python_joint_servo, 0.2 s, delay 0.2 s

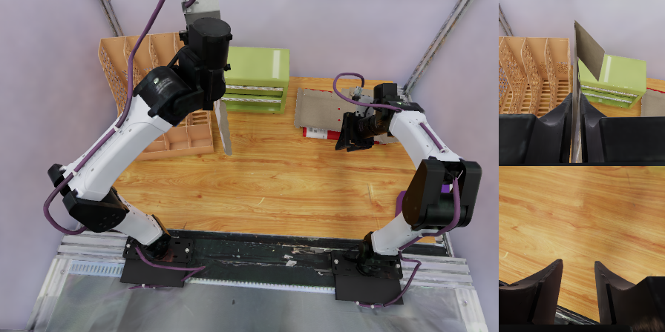R joints 1 91 71 -46 -21 -1, 335 -239 138, 37 36 -86, 18 -93 -32, 38. L joints -47 83 107 -37 -58 -13, 339 152 478, 97 20 -12, 21 -98 3, 6. Camera -197 22 895, 50 3 -87, 7 -100 0
right.servo_j([0.024, 1.583, 1.232, -0.801, -0.366, -0.013])
right.gripper.move(0.038)
left.servo_j([-0.813, 1.441, 1.871, -0.653, -1.005, -0.220])
left.gripper.move(0.006)

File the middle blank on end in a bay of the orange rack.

right.servo_j([-0.016, 1.563, 1.188, -0.681, -0.311, 0.192])
left.servo_j([-0.660, 1.326, 1.804, -0.658, -0.829, -0.132])
left.gripper.move(0.000)
